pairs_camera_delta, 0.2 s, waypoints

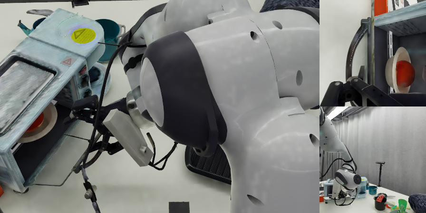R -192 69 1005, -85 36 39, -52 -72 -46, 88. Camera 955, 0 -65 -76

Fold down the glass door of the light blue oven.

position x=+13 y=+26 z=+16 rotation rx=+2.4 ry=-5.6 rz=+3.6 grip=-1
